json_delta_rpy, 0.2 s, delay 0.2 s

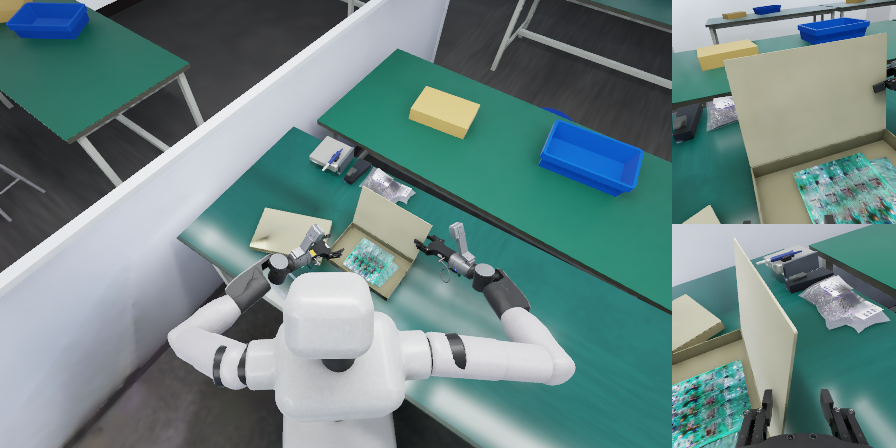R 464 -339 121, 76 54 -37, 50 -84 -20, 46. L 470 -15 111, 55 -72 -43, -81 -58 -7, 70. Camera -154 14 1256, 53 -3 -85, -5 -100 0

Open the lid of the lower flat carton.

{"right": {"position": {"x": 5.5, "y": -4.2, "z": -8.2}, "rotation": {"roll": 1.8, "pitch": 3.0, "yaw": -0.7}, "grip": 0.64}, "left": {"position": {"x": -1.0, "y": 1.0, "z": -1.6}}}
